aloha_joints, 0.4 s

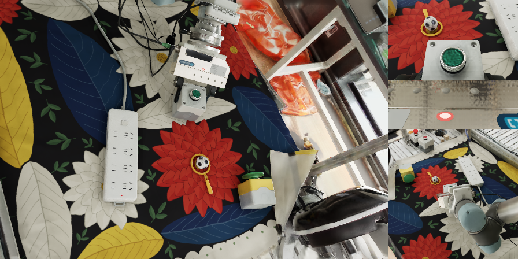R joints 13 -79 139 -194 -120 28, 523 70 52, 69 -34 -64, -44 -90 0, 70. Camera 799 -376 760, -24 50 -83, 39 83 39
[0.220, -1.377, 2.430, -3.391, -2.097, 0.492, 0.63]

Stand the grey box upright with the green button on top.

[0.221, -1.345, 2.436, -3.430, -2.100, 0.493, 0.47]
